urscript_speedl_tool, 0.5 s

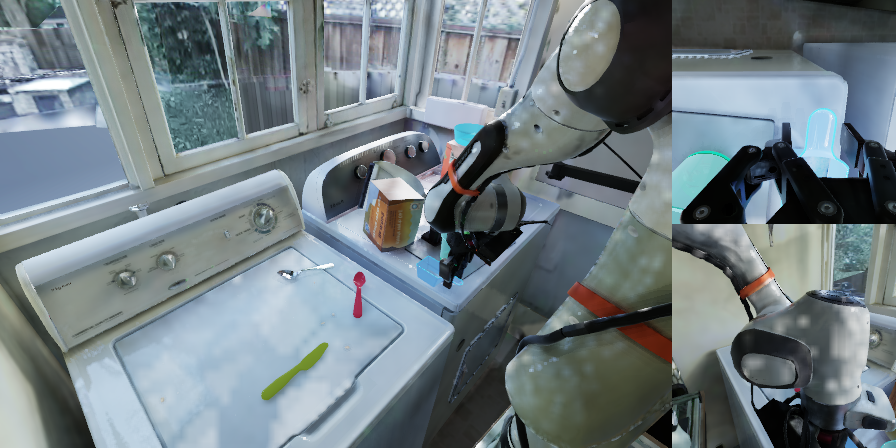R 303 611 658, 0 100 -1, -73 0 -68, 48. Camera 652, 0 56 83, 100 0 0

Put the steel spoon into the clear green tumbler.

speedl(in_tool([-0.200, 0.132, -0.044, -0.02, -0.02, -0.80]), a=5)
rq_move(116)
